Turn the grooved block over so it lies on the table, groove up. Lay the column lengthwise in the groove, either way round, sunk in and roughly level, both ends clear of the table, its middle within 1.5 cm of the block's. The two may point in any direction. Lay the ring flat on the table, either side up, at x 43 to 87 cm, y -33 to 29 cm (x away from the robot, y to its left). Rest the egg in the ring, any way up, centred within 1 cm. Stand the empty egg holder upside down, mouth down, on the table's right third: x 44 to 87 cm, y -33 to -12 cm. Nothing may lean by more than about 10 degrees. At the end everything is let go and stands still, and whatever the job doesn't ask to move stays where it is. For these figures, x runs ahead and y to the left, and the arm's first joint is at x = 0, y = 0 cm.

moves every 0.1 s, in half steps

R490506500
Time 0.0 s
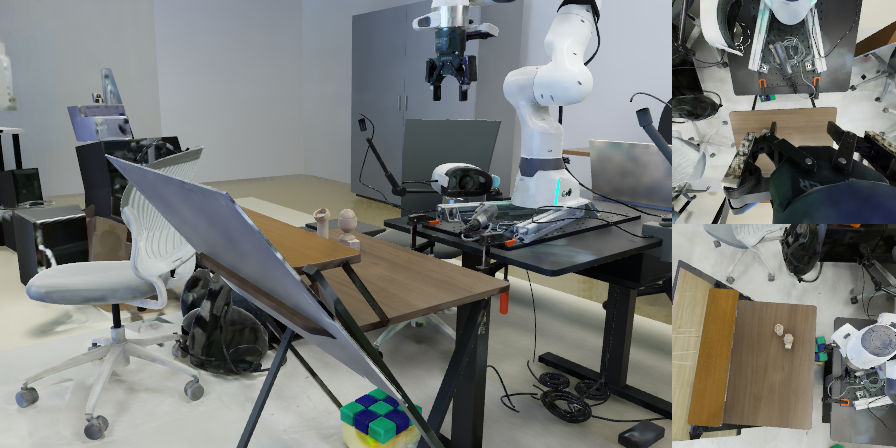C513 R571509603505600503553500415089e665418666

R483510499501502498500
R454526499504508498500
R427538498508512496500
R390558499512518494500
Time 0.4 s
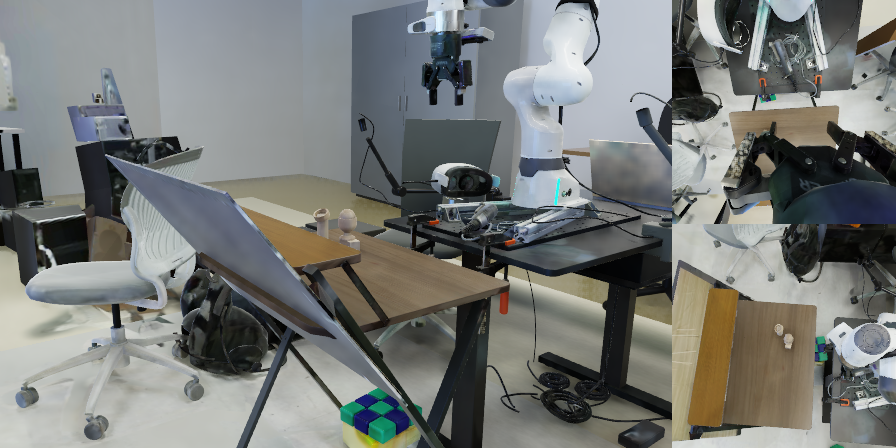C513 R567513602506600504551500414089e660417663

R362572497516522492500
R340584495520528491500
R329592494524532489500
R323596494529534490500
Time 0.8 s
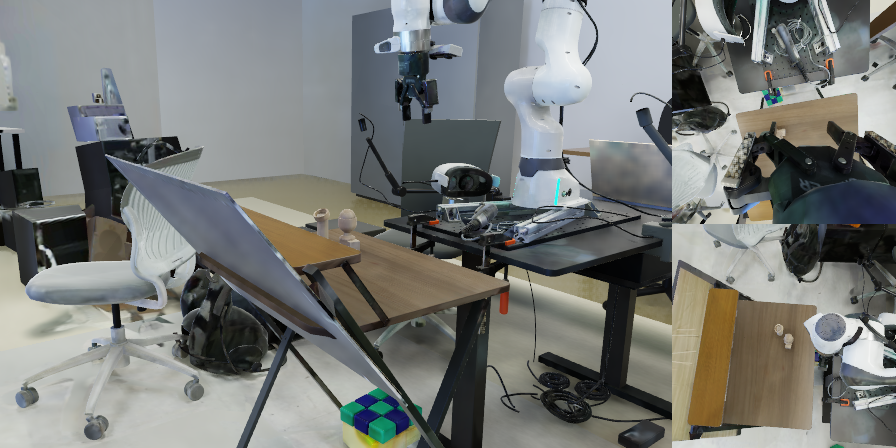C513 R548524603511599510540505408089e639415650

R320596492532534489500
R321596490532536489500
R324592493532536489500
R327590495533534491500
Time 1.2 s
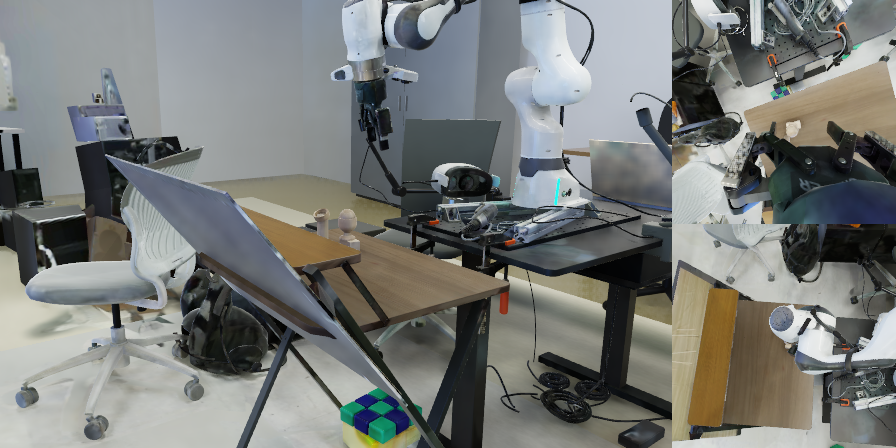C513 R528536602517597519526514405089e615422637

R326590497532532492500
R338602501529530492500
R348616504528526494500
R372620510525522494500
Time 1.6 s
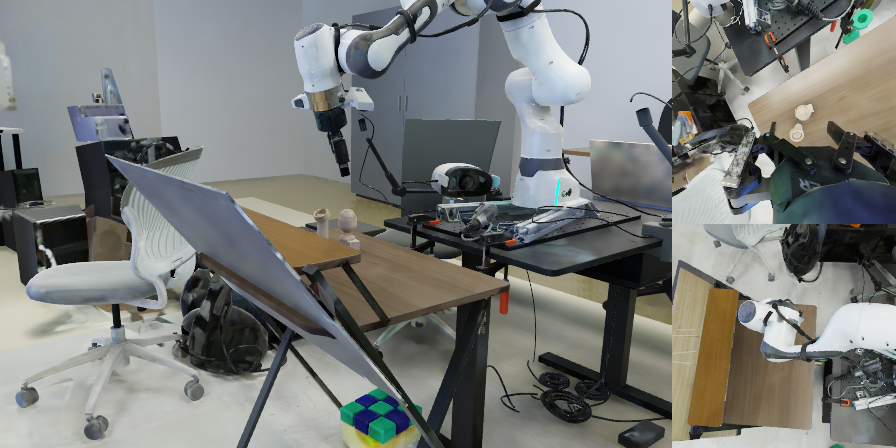C513 R507551602523593528513525404089e593440626

R393620512521518496500
R420592510517514498500
R440564508514510498500
R461528504510508497500
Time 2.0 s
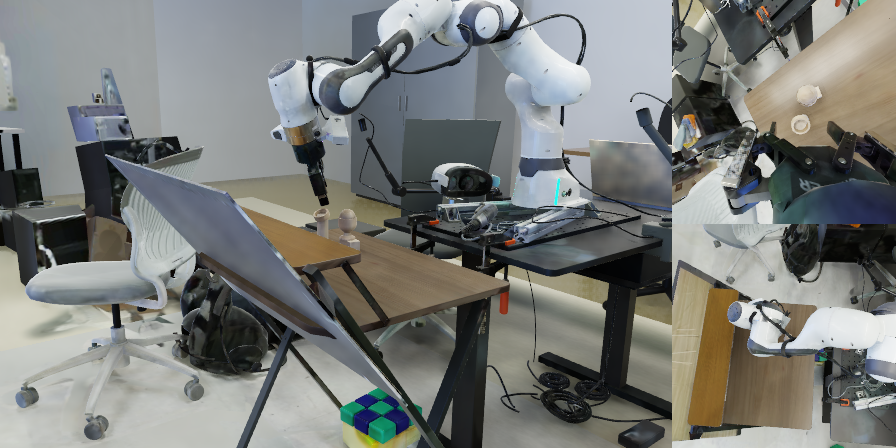C513 R494569603527591533507532406089e580460621

R475504503507506498500
R485490503506504499500
R491488505
R495490506
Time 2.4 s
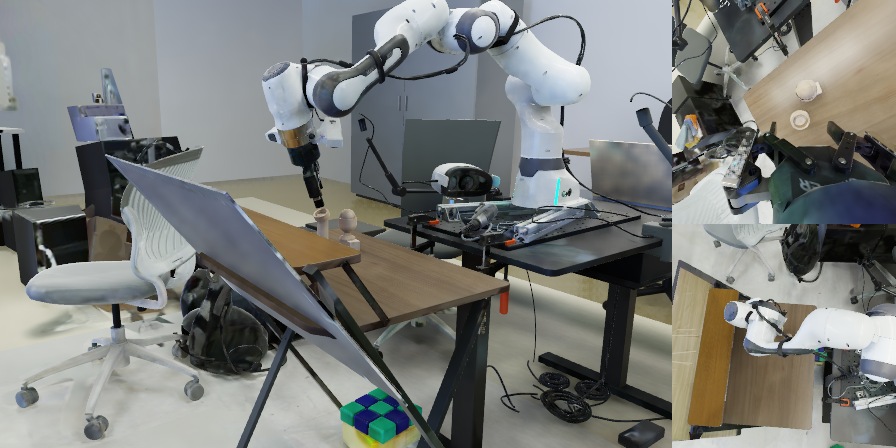C513 R492569603527590534506534406089e578464620

R498494506
R498500506
R499504504
R500504503
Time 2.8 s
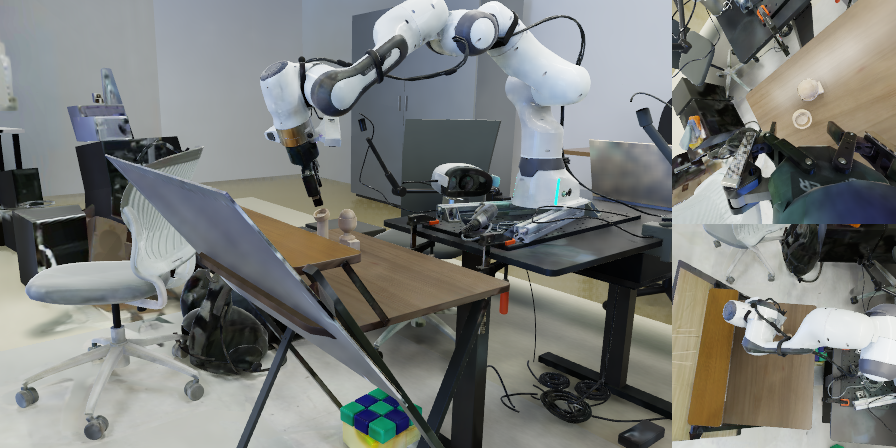C513 R492568603528589535505535406089e578465620

hold
hold
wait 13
R502510497
R504520495500500497500
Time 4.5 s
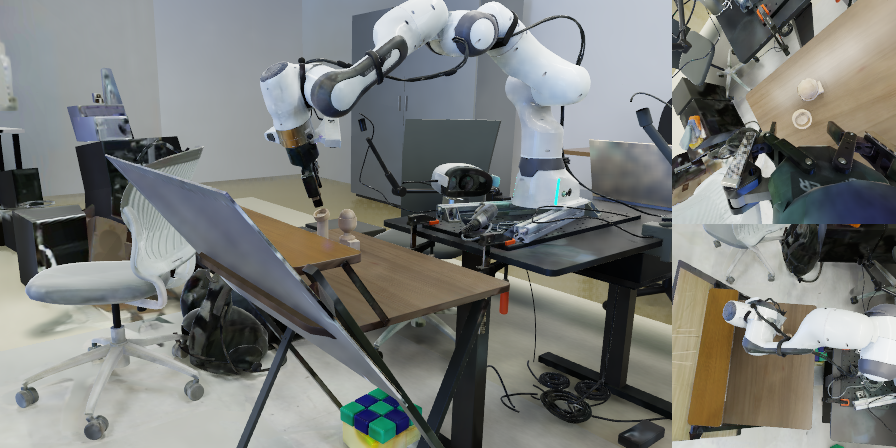C513 R492569603528589535506535407089e577466620

R507544501498502496500
R509566507498502493500
R508572512498502493468
R503568512498502496468
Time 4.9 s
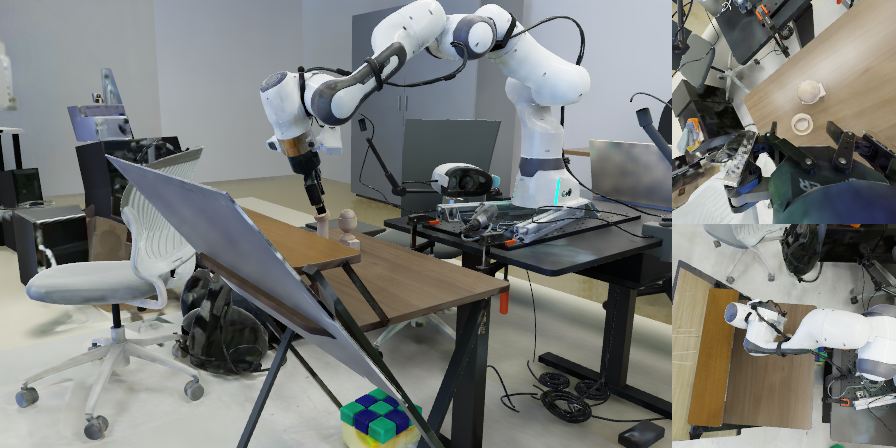C513 R494575605531588536506536407082e576468620

R496548505497502498471
R491530498496500502480
R489518494496500502489
R488514493
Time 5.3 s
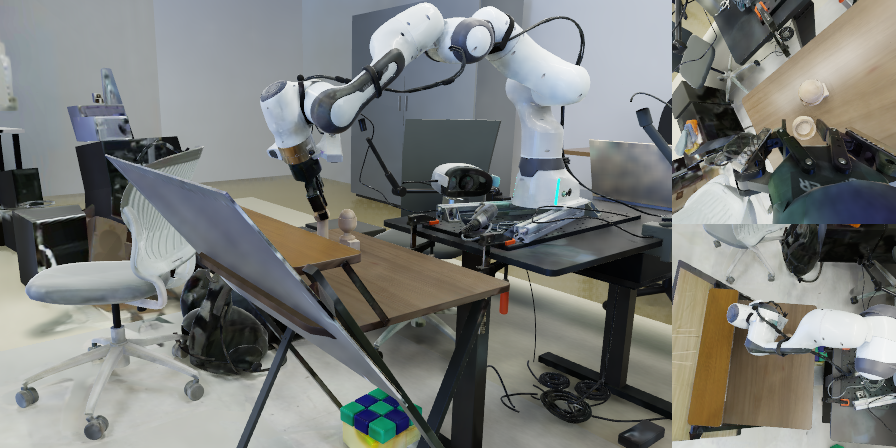C513 R494578606532588536506536407057e576470620

R489514491
R488514493
R491514493
R492512494
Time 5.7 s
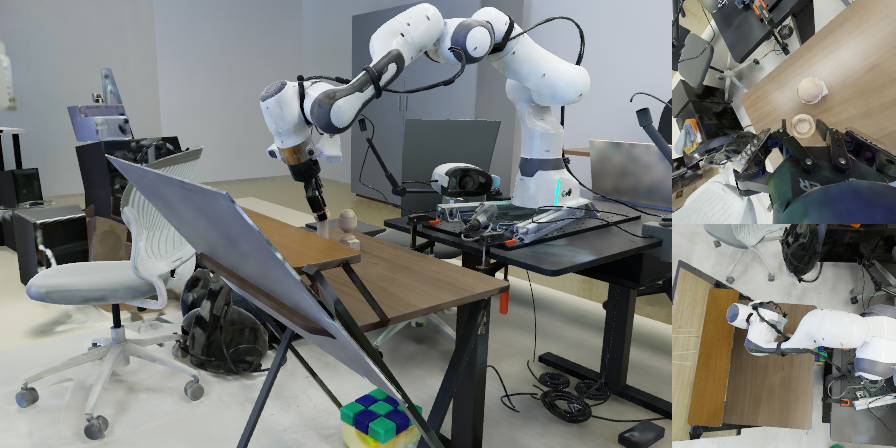C513 R493578605531588536506535407057e575470620

R495510496497500500460
R497506498497500500460
R498502499498500499460
R500498500498500499460
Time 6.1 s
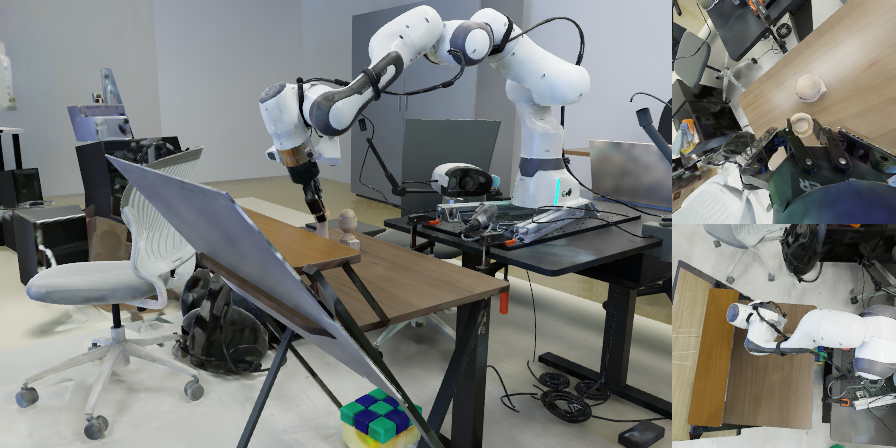C513 R493580605531589535506535406041e575471620

R502498501498500499460
R503498502500500500460
R503498502501500498460
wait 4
R501490498
R500480497
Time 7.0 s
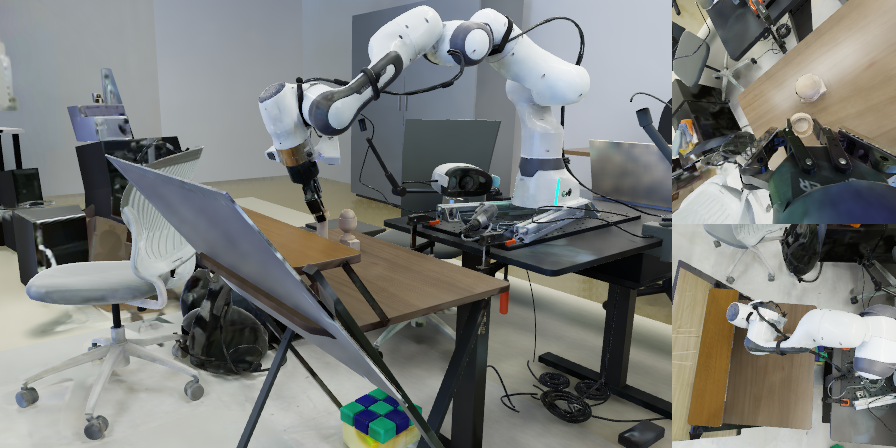C513 R493579605531589534506534406041e575472620

R492456491
R487434484
R477438474493496505490
R468450467487494510490
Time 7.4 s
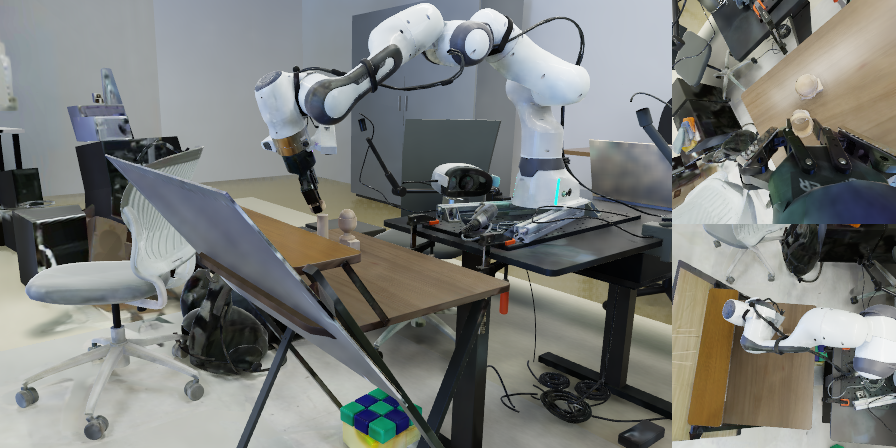C513 R490573603530590533506533406041e575471620

R457498458471490520490
R446542449458484530490
R445590451451482535490
R456618459450482537490
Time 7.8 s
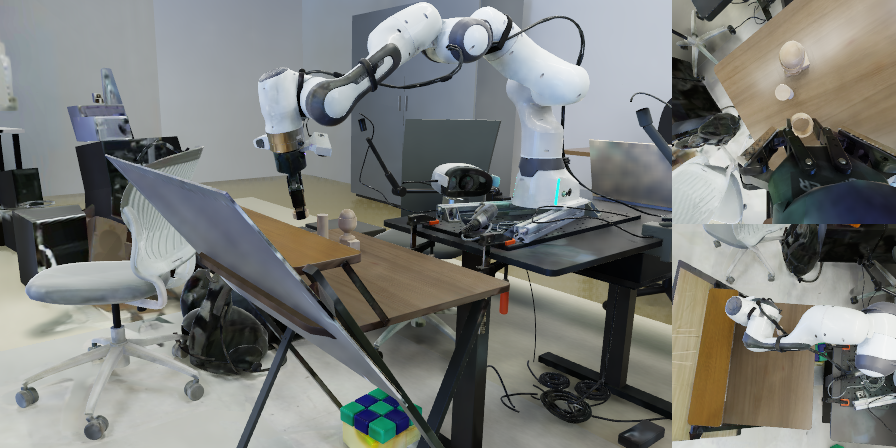C513 R479580595513598516510515402041e575470622

R474622472459484529490
R487614477468488523490
R498586483480492515490
R504564485488494508490
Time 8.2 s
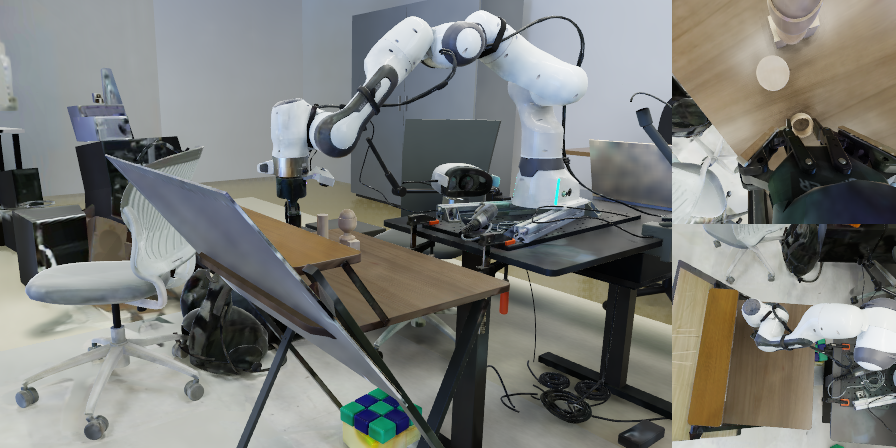C513 R475597593502600502514502401041e572473626

R506538487493496505490
R504520488495498503490
R503508490
R502502491
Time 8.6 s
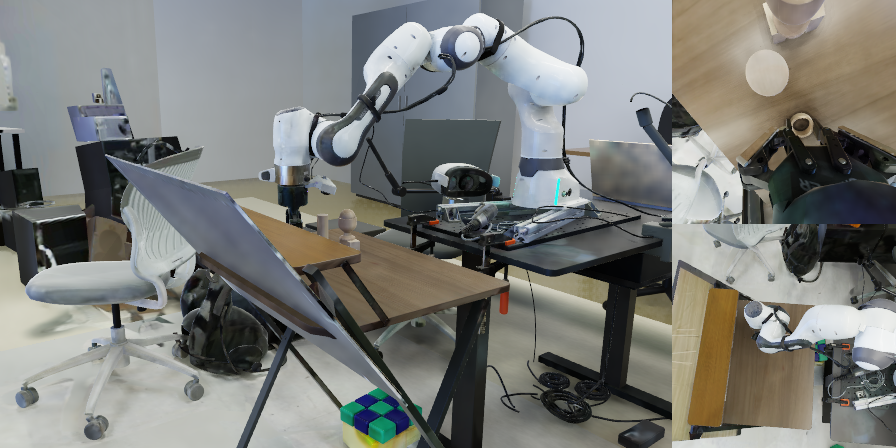C513 R475601592501600501515501401041e572475626

R502502491
R503502492
R503502492
R503502492
R504502495
R507502498
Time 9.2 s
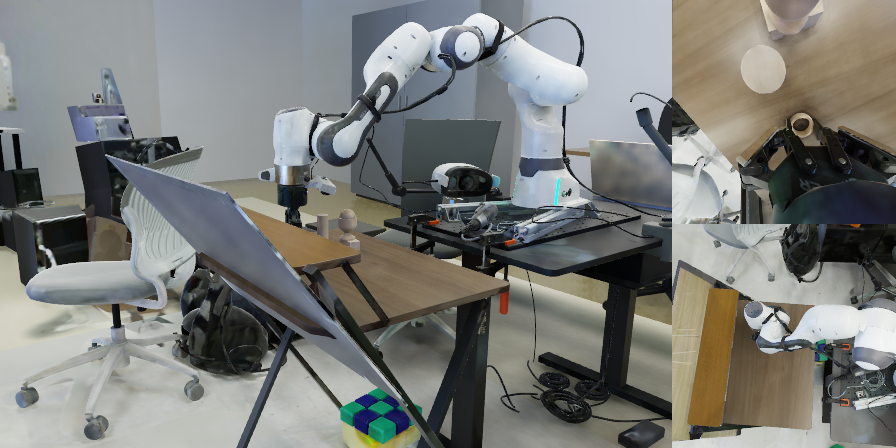C513 R475600591500600500515500401041e572475626

R508502499
R508502499
R508502499
R508502499
R508502499500500500540
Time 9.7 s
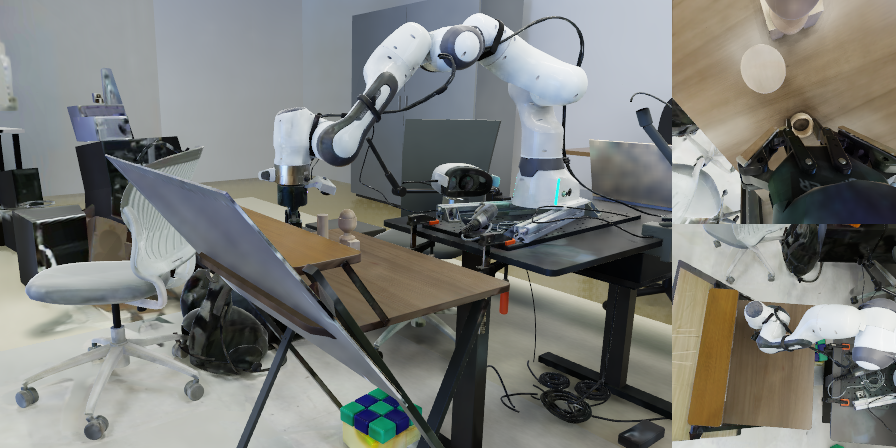C513 R475600591500600500515500401041e572475626

R508502499500500500540
R508494499500500500540
R507484501500500500540
R503458502500500500532
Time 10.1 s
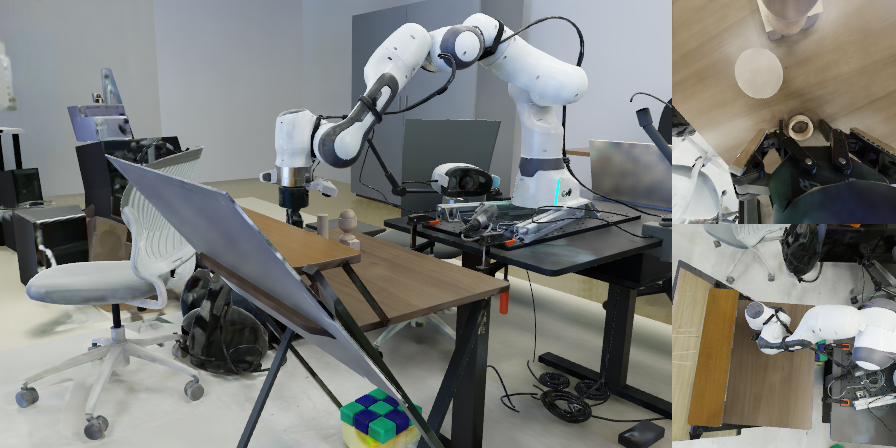C513 R475601590500600499516499401070e572474626

R502434504501500498523
R512400507501500498515
R524374512502500497506
R555362524
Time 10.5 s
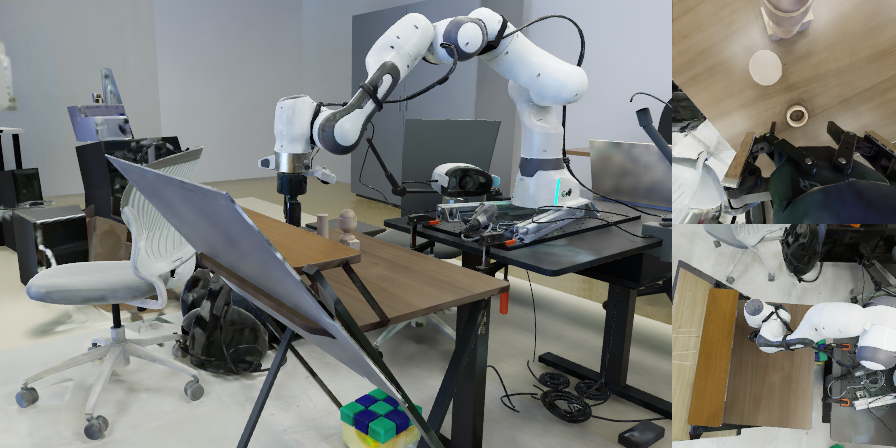C513 R474591590497600498516499401089e574467627

R582358532502500494500
R620374545503500492500
R650390556503500492500
R662422560502500494480
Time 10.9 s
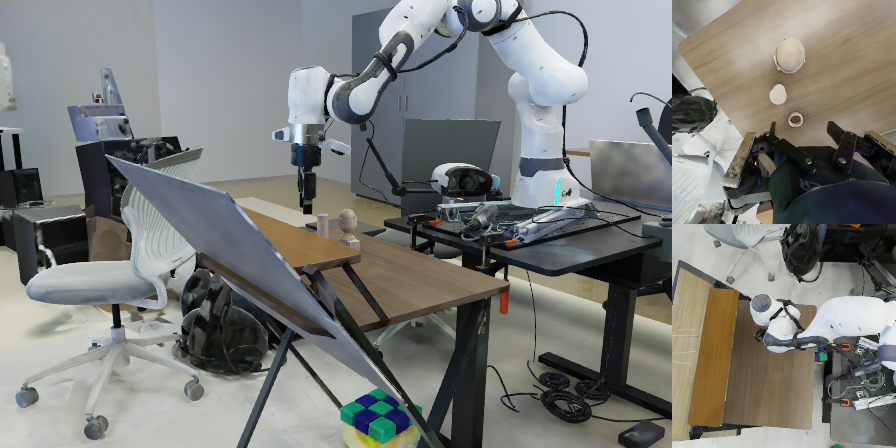C513 R483576593499600499516499401089e581452630

R662450560502500497480
R643480555501500498482
R622498549501500498491
R588502537
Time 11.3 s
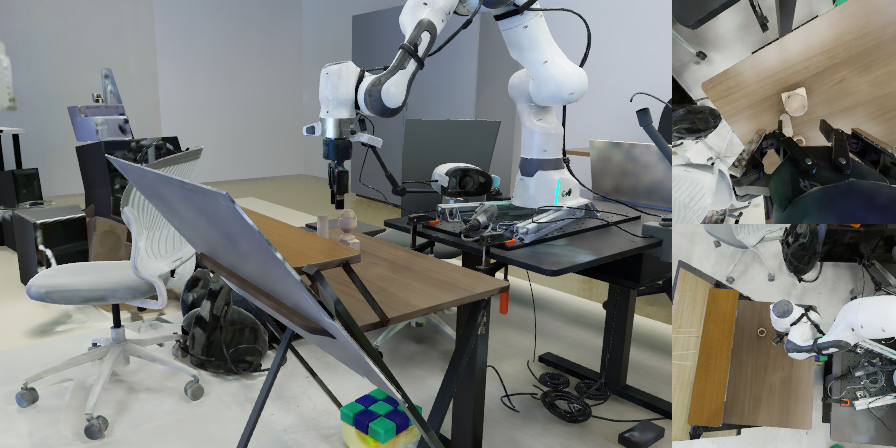C513 R502573600501600499516499401068e592438633

R560500527
R532490518
R514484511
R504480508
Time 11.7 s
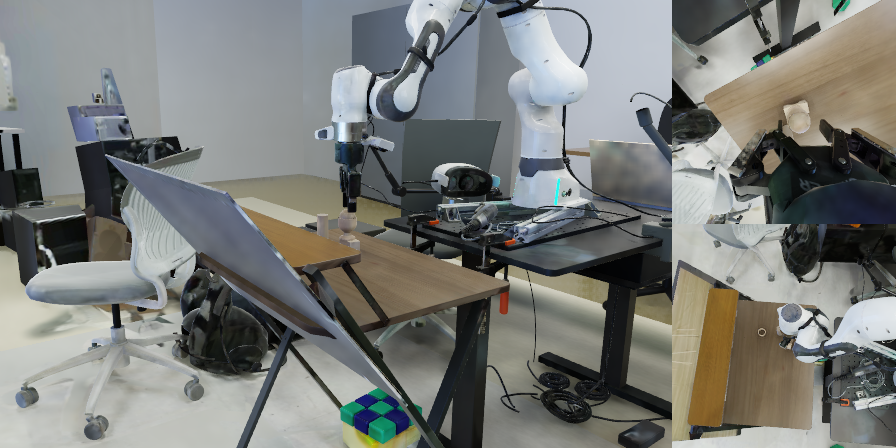C513 R510576603501600500516499401068e595435635

R498480506
R498480506
R498482506
R499488504
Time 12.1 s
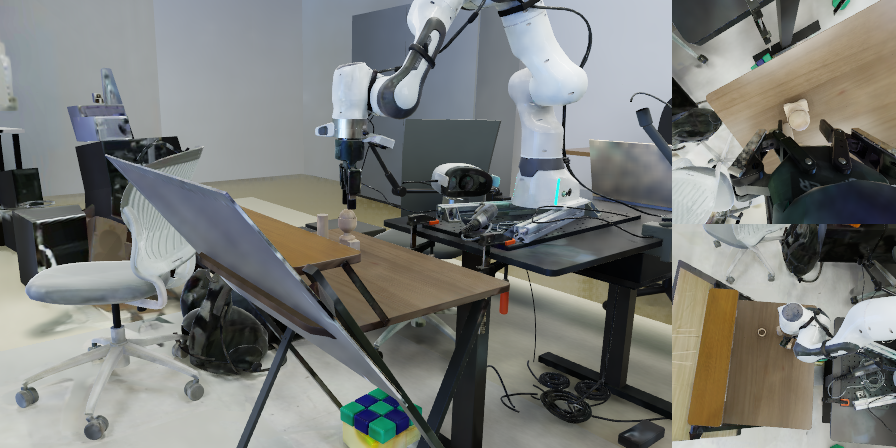C513 R510574603500600499516499401068e596434635

R501494506
hold
R502504501
R503504500
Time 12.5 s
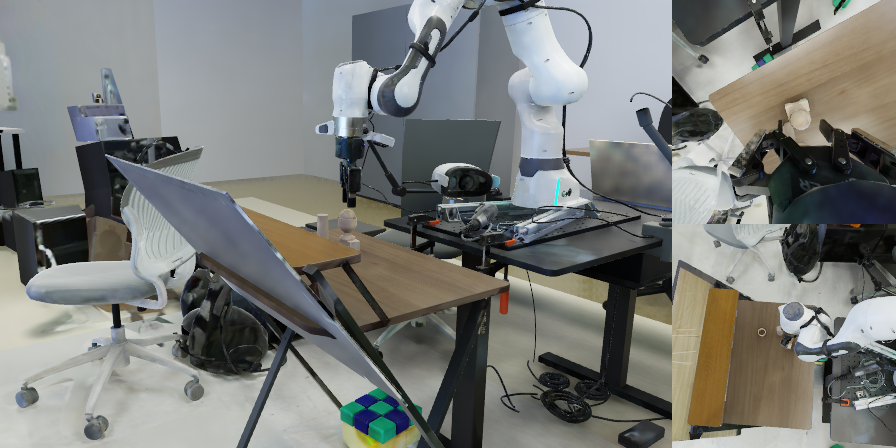C513 R510573604500600499516499401068e596434635

hold
hold
hold
hold
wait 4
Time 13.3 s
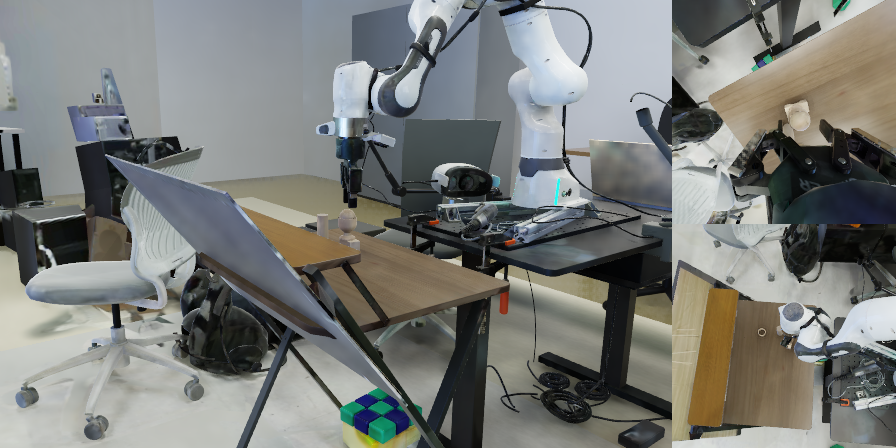C513 R510573604500600500516500401068e596434635

R496500499
R496500499
R496500499
R496500499
R496500499
R496500499
R495506496
R495514493
R493528492
R490540490
R489540491499502502477
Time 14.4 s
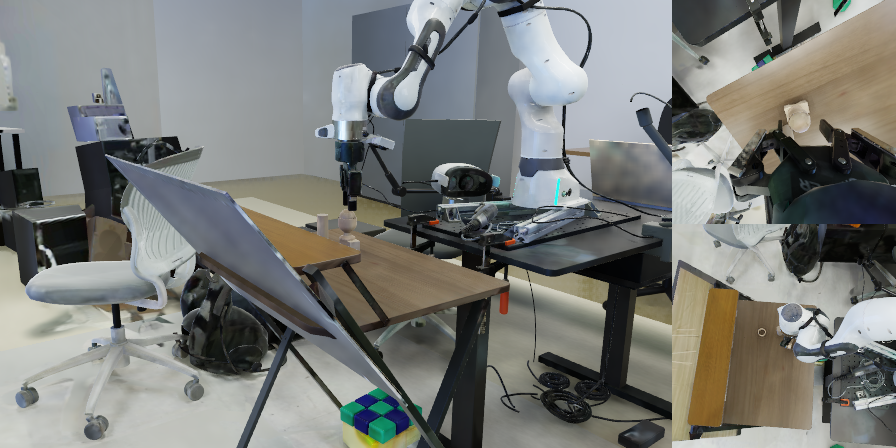C513 R510575603501600500516500401068e595435634

R485536493499502502477
R487524494499502504479
R485514496498502506489
R487508494498502506500
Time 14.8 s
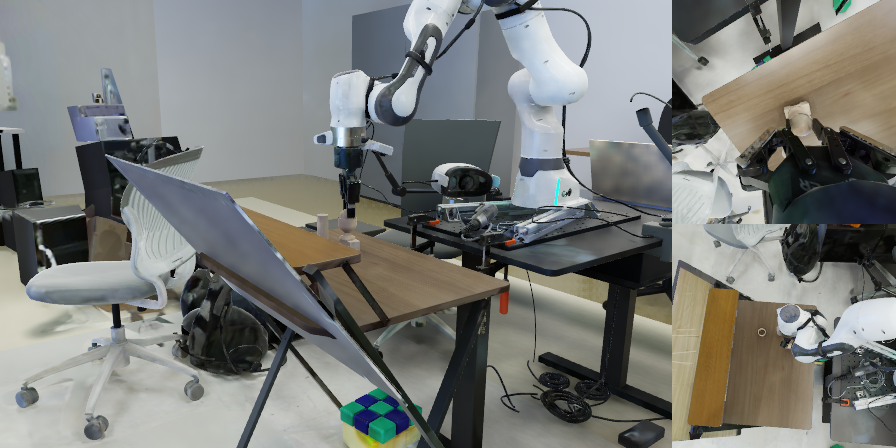C513 R510579603502600500516500401045e593437633

R488506496498502506500
R488504496498502506500
R491506495
R494506498
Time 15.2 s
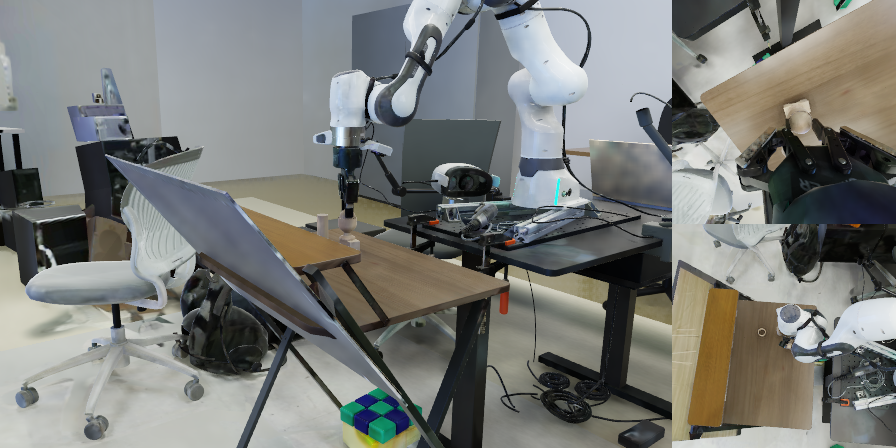C513 R509579602501600500516500401045e593437633

R498506499
R500504500500502500460
R503500500500502500460
R503498500500502500460
